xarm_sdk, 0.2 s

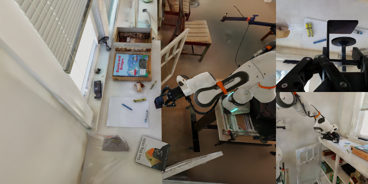R 655 176 99, 76 23 -61, -32 95 -4, 49. Camera 763 595 1024, 4 -46 -89, -100 -9 1
arm.set_servo_cartesian([655.1, 175.6, 98.9, -176.0, 52.4, -157.9])
arm.set_gripper_position(473)

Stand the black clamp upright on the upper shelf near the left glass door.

arm.set_servo_cartesian([572.7, 205.4, 75.4, -170.3, 51.6, -155.5])
arm.set_gripper_position(81)
